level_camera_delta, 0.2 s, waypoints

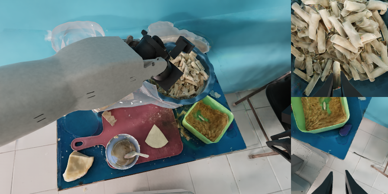R 335 438 73, -22 92 32, 81 0 58, 18. L 84 475 280, 34 89 29, 67 -2 -74, 10. Camera 581, 3 91 40, 100 -3 0

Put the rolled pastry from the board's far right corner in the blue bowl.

R500500500500500500501 L492504515501502502499
